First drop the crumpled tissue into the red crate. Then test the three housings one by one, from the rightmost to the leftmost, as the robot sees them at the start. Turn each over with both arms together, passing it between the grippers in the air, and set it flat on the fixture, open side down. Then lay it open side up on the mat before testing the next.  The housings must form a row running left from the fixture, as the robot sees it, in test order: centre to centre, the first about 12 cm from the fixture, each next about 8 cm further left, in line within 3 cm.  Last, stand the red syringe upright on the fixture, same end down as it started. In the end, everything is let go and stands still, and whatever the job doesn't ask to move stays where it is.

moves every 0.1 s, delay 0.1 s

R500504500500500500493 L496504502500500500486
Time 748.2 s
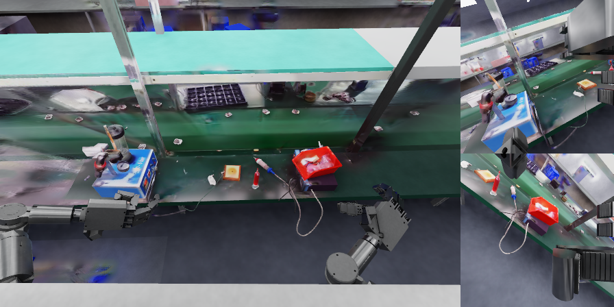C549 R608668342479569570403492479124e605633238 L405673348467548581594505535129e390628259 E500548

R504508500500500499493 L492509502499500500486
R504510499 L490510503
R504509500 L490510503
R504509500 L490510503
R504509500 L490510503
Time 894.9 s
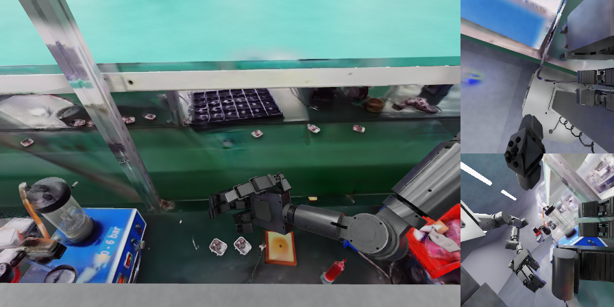C548 R496615312410464475540409486073e605555311 L434659240487597477567525570070e332575234 E500548

L497499499e499496501
hold
hold
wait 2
L492502496497500502500e499494503
L470507486490498506500e496478511
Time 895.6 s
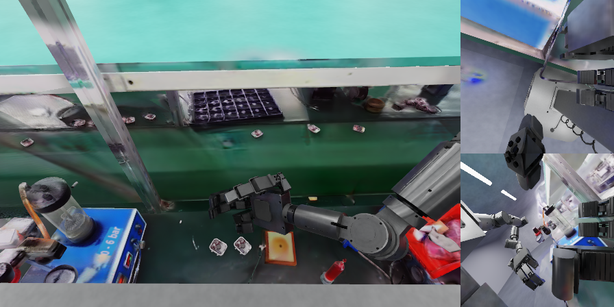C548 R496615312410464475540409486073e605555311 L432658239486596476566527570070e331570236 E500548

L442511476483494513500e496459519
L416508470478490519500e498442522
L397498470476483524500e505429520
L388484473479478528500e513423514
L393471473483473528500e520426506
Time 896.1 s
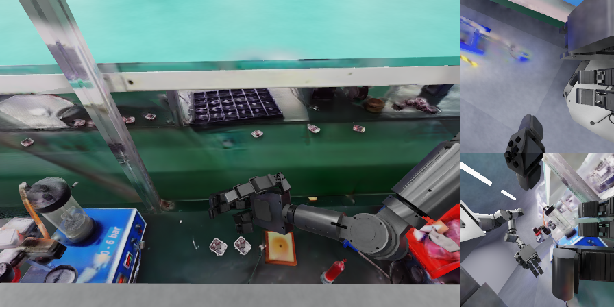C548 R496615312410464475540409486073e605555311 L386658223468568434529573561070e332543245 E500548

L410465479490473525500e523438499
L433466483494477521500e522452496
L461477489497486513500e515471496
L485492496499495505500e506490498
L497499500
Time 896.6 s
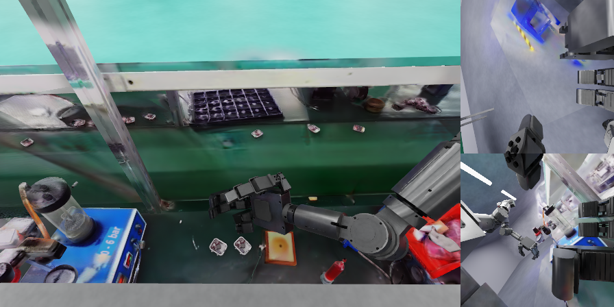C548 R496615312410464475540409486073e605555311 L356645215476550417485583554070e341519245 E500549

hold
hold
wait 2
L491508512504501501500e497503496
L466524547513502503500e492510485
L440535595523502506500e488518476
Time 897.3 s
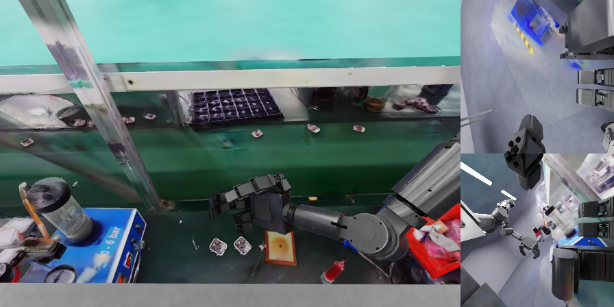C548 R496615312410464475540409486073e605555311 L349650223474556422484577561070e339521242 E500548

L426527637531500509500e486525473
L424503656534497510500e487529478
L437480641531495508500e489527486
L462476591521496504500e494517493
L486489534508498501500e497507498
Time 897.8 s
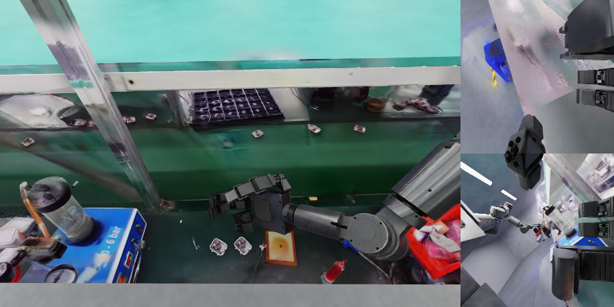C548 R496615312410464475540409486073e605555310 L315650292467585459471532590070e334532233 E500548

L498498505
hold
hold
hold
L501502507502502500500e498505502
L505506525505506499500e495516508
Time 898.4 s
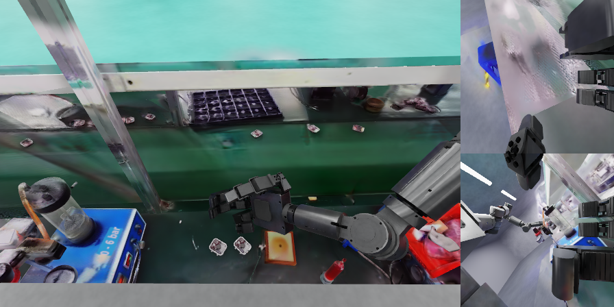C548 R496615312410464475540409486073e605555311 L315650294467586460471531591070e333537234 E500548

L513511546508510498500e492530515
L522516561511514497500e491543520
L532521568514516495500e493555523
L539523564514516495500e498562523
L544526556513515494500e505564521
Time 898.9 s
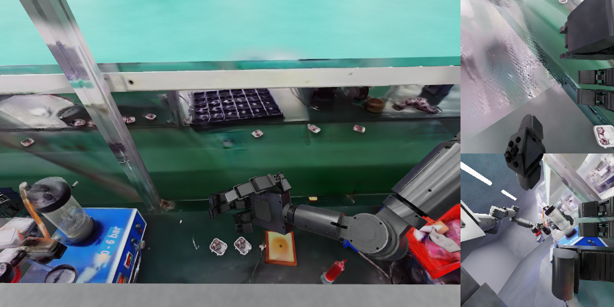C548 R496615312410464475540409486073e605555311 L328658325466593488497511599070e331558242 E500548

L548528545511513492500e511565518
L545528531507510492500e515558514
L538528519505507494500e517549510
L530523510503505495500e515536506
L518514504501503496500e510521503
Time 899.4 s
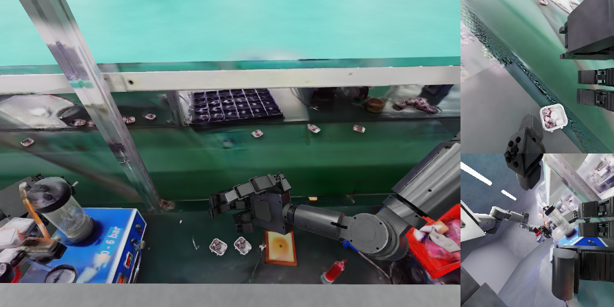C548 R496615312410464475540409486073e605555311 L348671341478597505514498599070e336584249 E500548

L507506501e504507501
L502501500
hold
hold
hold
